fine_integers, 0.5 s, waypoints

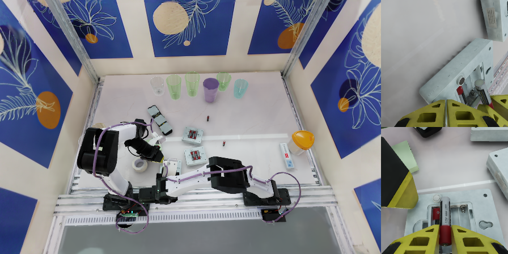R 131 120 50, 81 1 -59, -8 -99 -13, 9. L 176 160 39, -27 -60 -75, -32 -68 66, 0. Camera -203 24 971, 52 -1 -86, -3 -100 -1
13143,12013,5020,-27252,2044,-13925,896,17634,16019,3866,23691,-5284,-1815,0

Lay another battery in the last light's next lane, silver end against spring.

12988,12134,4169,-27222,2059,-13898,0,17464,16595,3095,24003,-5365,-2057,0
